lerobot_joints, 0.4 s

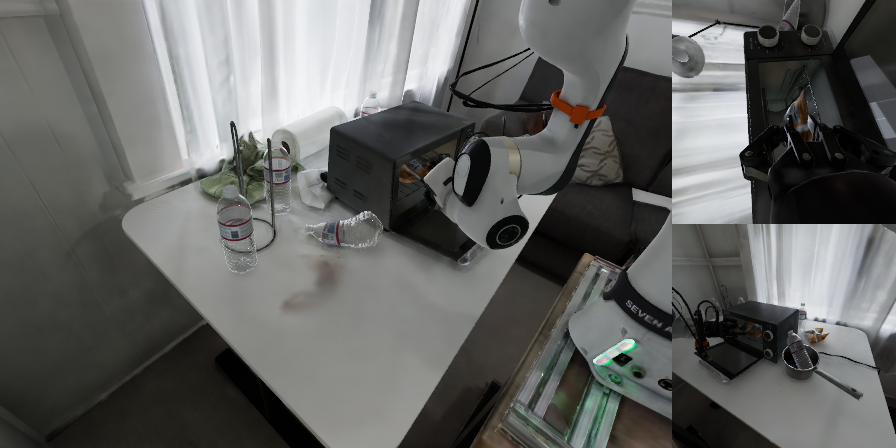R joints 29 20 -20 -157 -133 111 93, 472 -110 120, 76 -59 -26, -21 16 -97, 33. Camera 135 572 530, 52 -57 -63, -69 -72 7
{"j1.pos": 28.8, "j2.pos": 19.5, "j3.pos": -19.9, "j4.pos": -157.3, "j5.pos": -133.3, "j6.pos": 111.4, "j7.pos": 92.6, "grip.pos": 37}

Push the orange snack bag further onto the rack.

{"j1.pos": 28.2, "j2.pos": 21.2, "j3.pos": -19.8, "j4.pos": -156.3, "j5.pos": -134.7, "j6.pos": 111.7, "j7.pos": 93.4, "grip.pos": 37}
